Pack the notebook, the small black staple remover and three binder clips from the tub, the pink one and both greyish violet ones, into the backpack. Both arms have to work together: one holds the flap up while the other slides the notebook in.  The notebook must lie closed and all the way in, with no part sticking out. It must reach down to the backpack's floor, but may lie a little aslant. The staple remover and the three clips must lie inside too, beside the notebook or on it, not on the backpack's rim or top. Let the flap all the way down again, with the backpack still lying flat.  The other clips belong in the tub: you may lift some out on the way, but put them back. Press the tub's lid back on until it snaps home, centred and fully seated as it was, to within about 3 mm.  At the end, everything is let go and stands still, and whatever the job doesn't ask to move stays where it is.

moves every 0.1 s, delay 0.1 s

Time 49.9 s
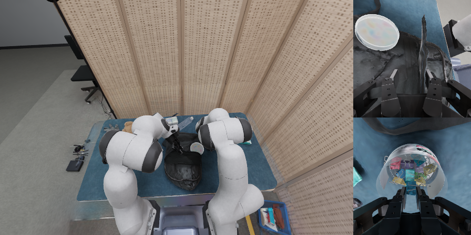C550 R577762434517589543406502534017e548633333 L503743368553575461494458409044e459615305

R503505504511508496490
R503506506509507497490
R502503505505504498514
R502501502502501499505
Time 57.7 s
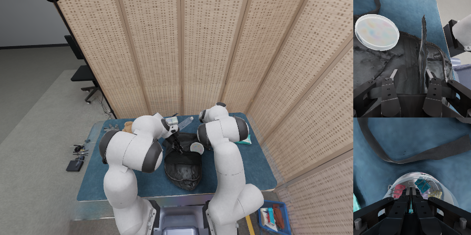C550 R576770424499600495404501527001e549636337 L503743368553575461494458409044e459615305

R499502495500488501499
R499502495500488500499
R499502495500488500499
R499502495499488500499
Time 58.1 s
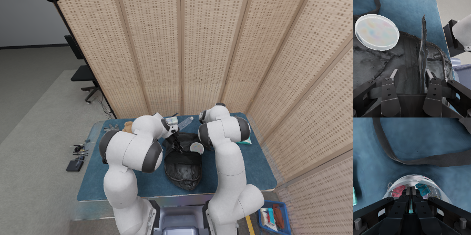C550 R575770423500600496400500508001e550636336 L503743368553575461494458409044e459615305

R498502495499488500499
R498502496499488500499
R498502495500488500499
R499502496500493501499
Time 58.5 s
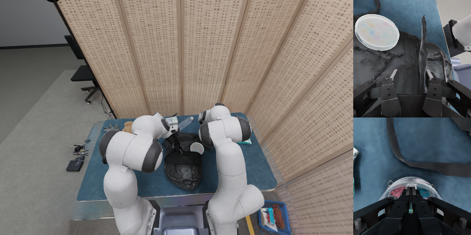C550 R575770422501600495401501490001e551635336 L503743368553575461494458409044e459615305

R500502496
R501502499502496500499
R502502502504493500499
R502502504503492500499
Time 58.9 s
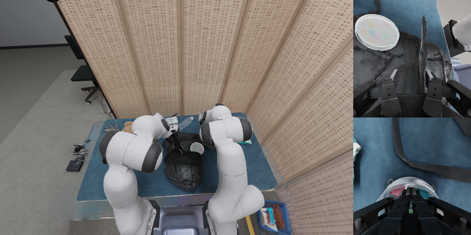C550 R575770422501600499401501483001e552634335 L503743368553575461494458409044e459615305

R502502504501492501499
R502502503500496501499
R502502501
R501502500
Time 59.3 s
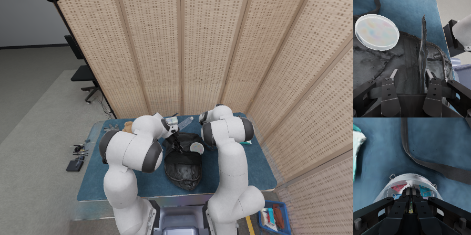C550 R575770424500600500403500476001e553634335 L503743368553575461494458409044e459615305

R500502500
R500497500
R500493500
R500493500493501499514
R500494499486503498509
R500497503483504497518
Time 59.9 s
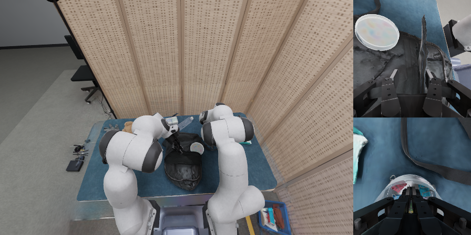C550 R575768423501600490402499478007e553636337 L503743368553575461494458409044e459615305

R501500504483504497513
R502501502483504497516
R502499503484504498510
R501498503491502499507
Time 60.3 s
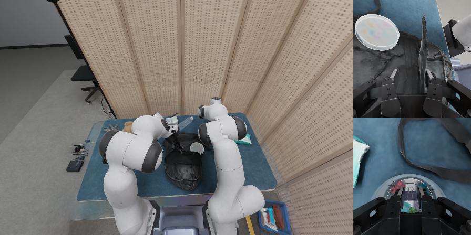C550 R575769424504594465401499484030e551645343 L503743368553575461494458409044e459615305

R501498502
R500498499
R500497498
R501498499
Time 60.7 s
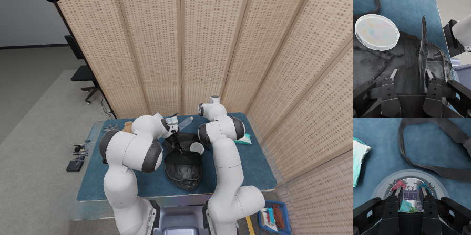C550 R575769424504593464401499485030e552648345 L503743368553575461494458409044e459615305

R500499499
hold
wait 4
R501502499500501499500
R501505499
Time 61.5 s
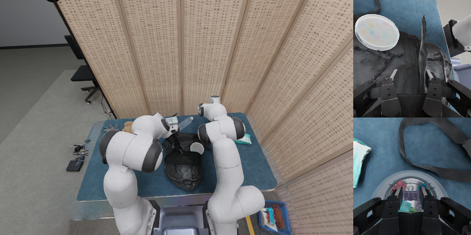C550 R575769424505593464401499485030e552648345 L503743368553575461494458409044e459615305

R501505499
R500505499
R500506498
R500506498
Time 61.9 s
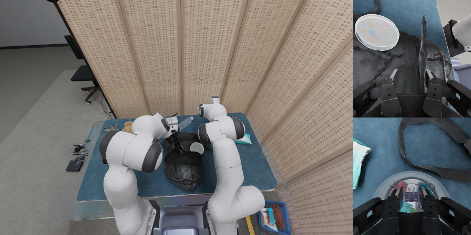C550 R575770423505593464401500486030e552648345 L503743368553575461494458409044e459615305

R500500500
R500500500
hold
hold
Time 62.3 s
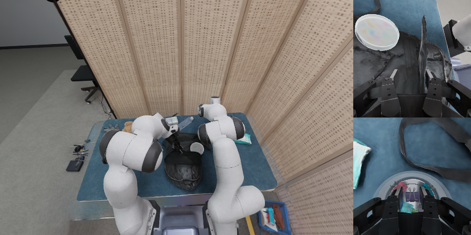C550 R576770423505593465401500486030e552648345 L503743368553575461494458409044e459615305

hold
R499503499
R499505498499500500500
R499504498
R499503499
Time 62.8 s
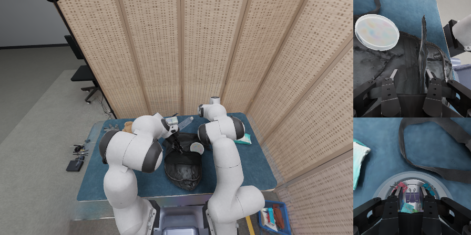C550 R576771423505593464401500485030e551649345 L503743368553575461494458409044e459615305

R499502500
R499502500
R499502500
R499502500
R499502500
R499502500
R500501499
R500499499
R500499499500500500470
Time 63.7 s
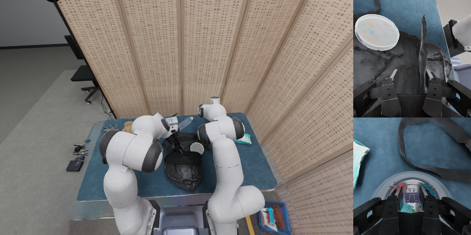C550 R575771423505593464401500485028e551649345 L503743368553575461494458409044e459615305

R500499499500500500470
R500499499500500500474
R500500500500500500478
R500500500500501500478
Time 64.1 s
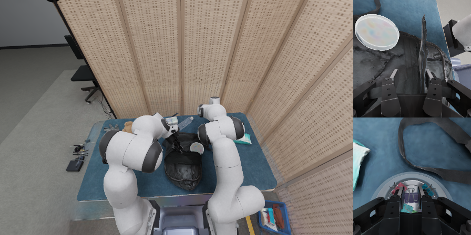C550 R575771422505593464401500486023e551649345 L503743368553575461494458409044e459615305

R500500500500501500478
hold
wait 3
R500490504
R499480509
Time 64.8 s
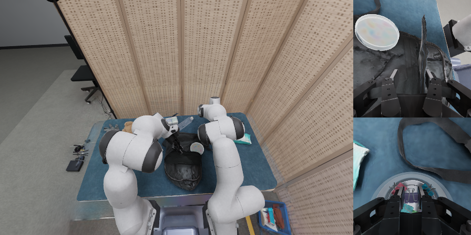C550 R575770423505593464401500486023e552648345 L503743368553575461494458409044e459615305

R499469511
R500466509
R500463506
R500460505
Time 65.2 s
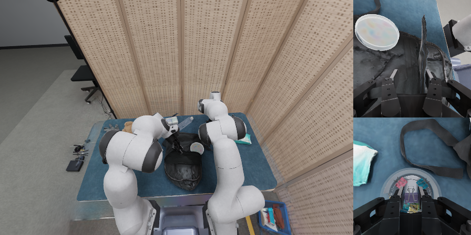C550 R574757427504593464401499486023e552645344 L503743368553575461494458409044e459615305

R501475502
R501493500
R501506499
R501502501
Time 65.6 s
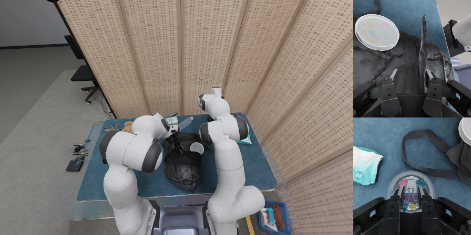C550 R575751427505593463401499486023e553643342 L503743368553575461494458409044e459615305

R500497501
hold
hold
hold
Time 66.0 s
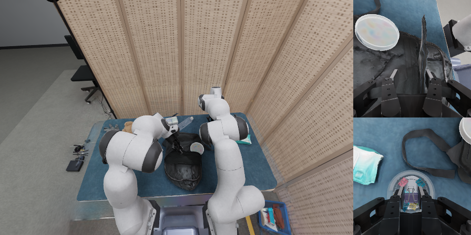C550 R575750427505593463401500486023e553643342 L503743368553575461494458409044e459615305

hold
hold
R495496487501494501490
R489493474503488503490
R487492468503489503490
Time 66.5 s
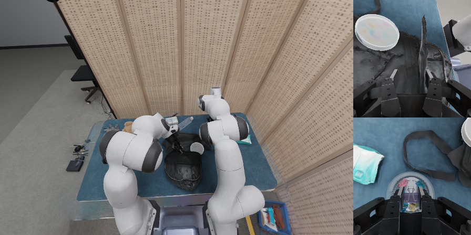C550 R572748421506594466403498476023e552637337 L503743368553575461494458409044e459615305

R489492468503489503490
R491494470503488503490
R489494471503489503490
R488492470503489503490
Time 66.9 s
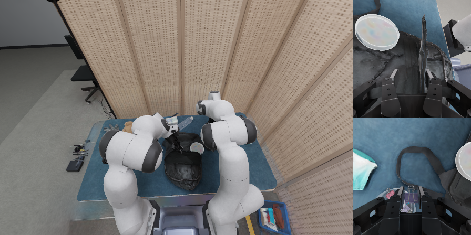C550 R568746410507595470408495461023e552626326 L503743368553575461494458409044e459615305

R489493470503488504490
R490494471503490503490
R489493470503490503490
R489493470503488503490
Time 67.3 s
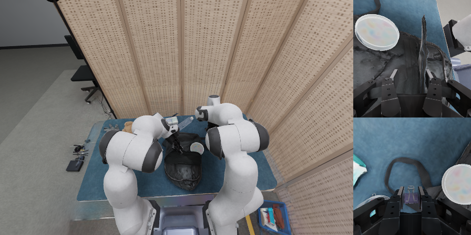C550 R564742399507596475416492446023e555617313 L503743368553575461494458409044e459615305

R489494471503489503490
R490493470503489503490
R489493469503488504490
R489493471503489504490
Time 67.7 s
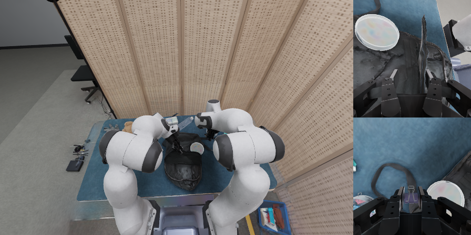C550 R560739386506598479427490432023e559611300 L503743368553575461494458409044e459615305

R489493471503489503490
R489493470502488503490
R488494471502489503490
R489493471503489503490
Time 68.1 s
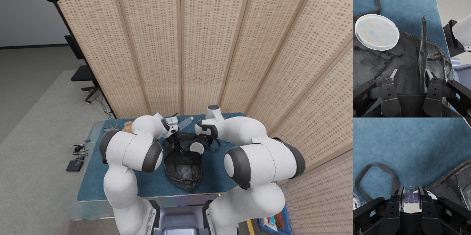C550 R555736374505599484441489420023e565608286 L503743368553575461494458409044e459615305

R489493470503488503490
R488493470503490504490
R486494472503491503490
R483496473502490503490
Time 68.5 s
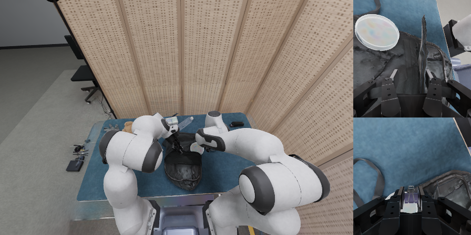C550 R551733362502599488455490411023e571607271 L503743368553575461494458409044e459615305

R479496470502490503490
R487497481502495502490
R485499483501497501490
R477502482500497501490
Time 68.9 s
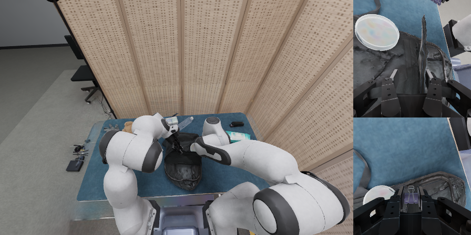C550 R543732352501600491465491407023e576609260 L503743368553575461494458409044e459615305

R469501476500496502490
R481500485
R482502488
R474505487
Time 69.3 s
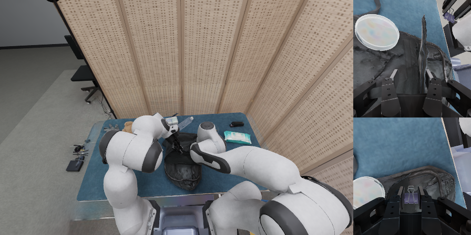C550 R535732346500600491467491406023e577610258 L503743368553575461494458409044e459615305

R464506483
R478504489
R484512492501500500490
R482520490502500500490
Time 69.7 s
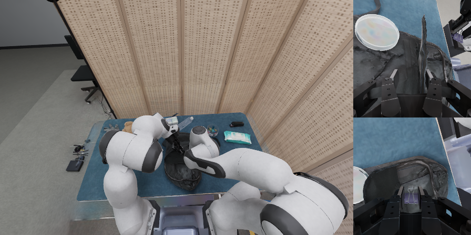C550 R525734341500600492468492406023e576609260 L503743368553575461494458409044e459615305

R474527485503500500490
R484516492
R494518497502500500490
R497527498502500500490
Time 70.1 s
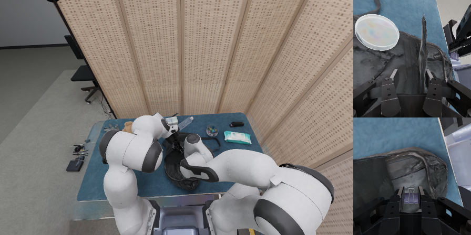C550 R518742337500600495468495406023e571608266 L503743368553575461494458409044e459615305

R495539494503500500490
R496526496
R497522499502500500490
R497526499502500500490
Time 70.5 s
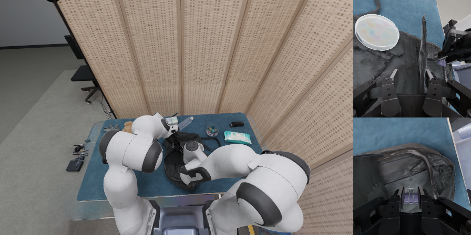C550 R517754336500600498468498405023e562607277 L503743368553575461494458409044e459615305

R499528498
R500525499
R500521502
R500516500500500500514
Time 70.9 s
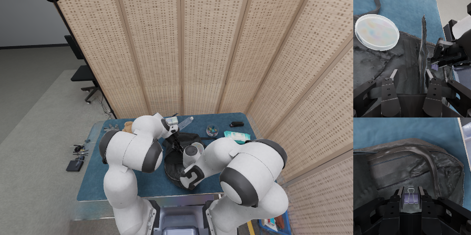C550 R517765335500600499468500405023e554608286 L503743368553575461494458409044e459615305

R500507501500500500507
R499497501501500500507
R500498499
R501501498
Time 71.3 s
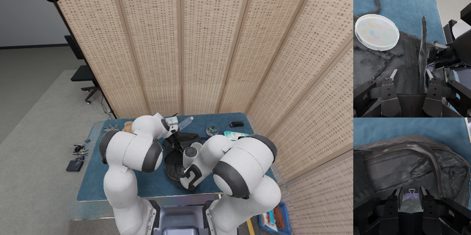C550 R516767335501600500468500405029e551609290 L503743368553575461494458409044e459615305

hold
hold
hold
hold
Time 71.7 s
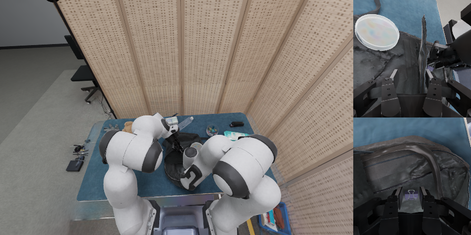C550 R517767335500600500468500405029e554608286 L503743368553575461494458409044e459615305

hold
R500483500
R500465500
R503449501498500500491
R505448501496500500491
R510450506494500501478
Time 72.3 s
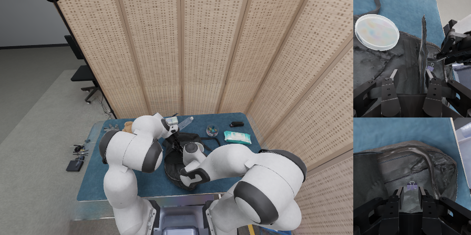C550 R517750336500600498468499405020e566607271 L503743368553575461494458409044e459615305

R514449509493500501484
R523465511495500500484
R528481513497500500494
R531492513
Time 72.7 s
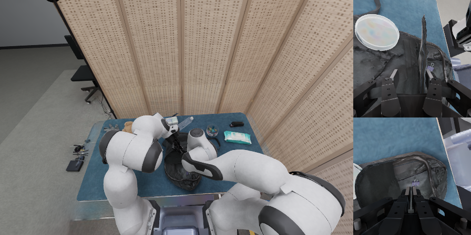C550 R525735341500600492467492406001e575609258 L503743368553575461494458409044e459615305

R518493508
R517493509
R523497511
R534496518499501500499
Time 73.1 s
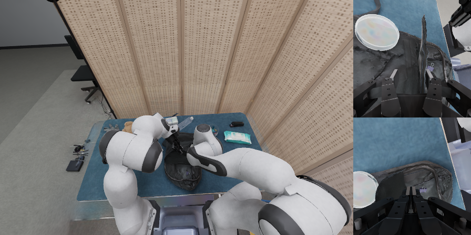C550 R537732347499600492467492406001e576609258 L503743368553575461494458409044e459615305

R522497511
R515499514500502499499
R518501519500504499499
R527502527500506500499
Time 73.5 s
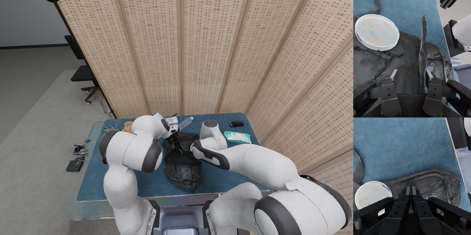C550 R544732353500600492463493407001e574609260 L503743368553575461494458409044e459615305

R517501517500503500499
R509503518500504500499
R508505524500508500499
R515507535500510500499
